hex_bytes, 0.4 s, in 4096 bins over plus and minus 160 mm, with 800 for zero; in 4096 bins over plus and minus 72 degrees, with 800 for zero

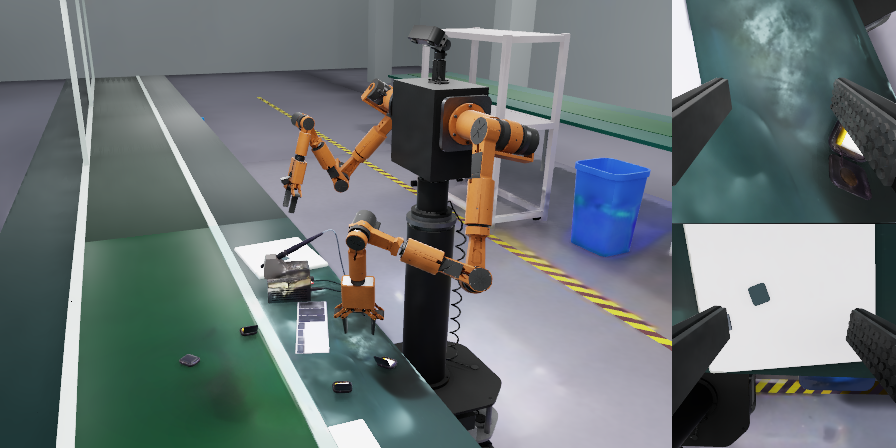R -177 726 2147, -23 97 -11, -33 2 94, 72. L 64 838 1456, 5 94 34, 99 -1 -11, 65. Camera 912, 0 34 94, 100 0 0

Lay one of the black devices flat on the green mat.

80080080080080080000A2D275B681820809779122
